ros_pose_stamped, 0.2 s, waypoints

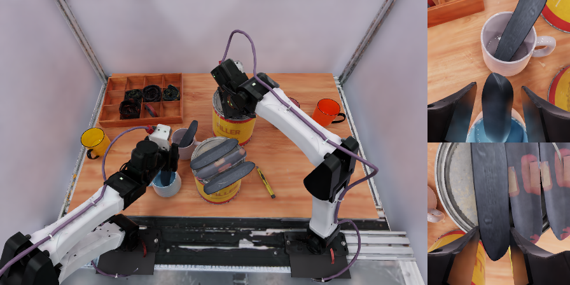R 375 -45 219, 62 4 -78, 22 -97 13, 36. L 270 184 118, 84 -24 -48, -27 -96 0, 58. Camera -118 12 854, 51 2 -86, 2 -100 -2
right_pose: {position: {x: 0.3752, y: -0.0447, z: 0.2186}, orientation: {x: 0.936, y: 0.127, z: 0.328, w: 0.023}}
right_gripper: {position: 0.0363}
left_pose: {position: {x: 0.2703, y: 0.1838, z: 0.1178}, orientation: {x: 0.853, y: -0.119, z: 0.503, w: 0.070}}
left_gripper: {position: 0.0578}

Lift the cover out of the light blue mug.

right_pose: {position: {x: 0.3741, y: -0.0428, z: 0.2215}, orientation: {x: 0.934, y: 0.130, z: 0.331, w: 0.019}}
right_gripper: {position: 0.0000}
left_pose: {position: {x: 0.2703, y: 0.1837, z: 0.1179}, orientation: {x: 0.853, y: -0.119, z: 0.503, w: 0.070}}
left_gripper: {position: 0.0577}
